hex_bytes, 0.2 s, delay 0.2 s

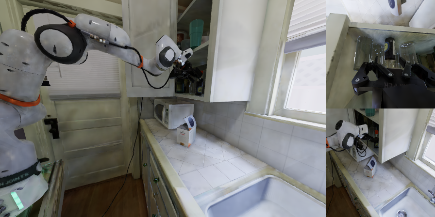R 233 -48 718, 73 61 31, -40 1 92, 79. Camera 415, 0 19 98, 100 -1 0

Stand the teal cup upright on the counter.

86780267C8097F0804000
